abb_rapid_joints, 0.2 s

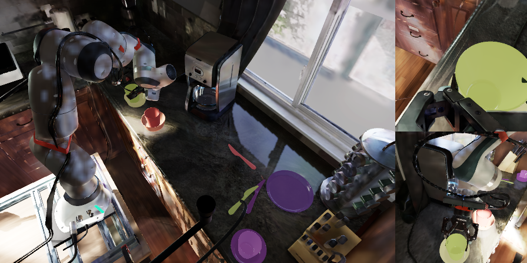R joints 19 17 11 -125 61 124 46, 387 411 74, -37 68 -63, 88 47 -1, 72. Camera 107 -614 915, 37 54 -76, 82 -57 0
MoveAbsJ [19.3,17.3,10.8,-125.3,61.1,123.8,46.4], vmax, fine, tool0;
g_MoveTo 72.2;

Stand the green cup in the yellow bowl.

MoveAbsJ [19.5,20.0,10.5,-123.7,61.1,125.4,46.9], vmax, fine, tool0;
g_MoveTo 31.8;
